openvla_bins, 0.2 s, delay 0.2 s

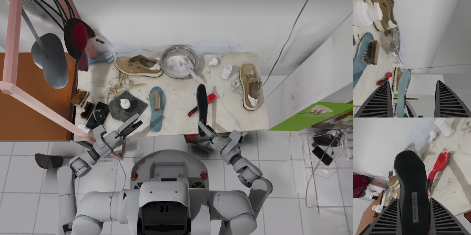R 141 42 1196, -49 -58 65, 63 28 73, 64. L -183 11 1139, 76 -62 21, 2 -30 -95, 101. Camera 1302, 1 -29 -96

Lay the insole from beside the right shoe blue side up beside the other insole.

95 108 116 132 87 140 65 160 109 134 128 128 128 216
